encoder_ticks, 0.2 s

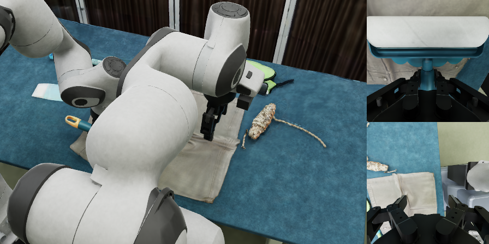R joints -1 -40 1 -155 1 112 45, 320 -250 303, -5 1 -100, -100 2 5, 85. L joints -37 10 14 -153 29 151 -9, 348 140 40, -3 31 -95, -100 -6 1, 25. Camera -307 -431 1131, 57 24 -78, 39 -92 0
2040,1592,2054,288,2056,3323,2564,85,1626,2167,2206,304,2378,3768,1951,25

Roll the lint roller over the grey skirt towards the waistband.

2040,1592,2054,288,2056,3323,2564,85,1652,2150,2253,267,2454,3801,1953,0
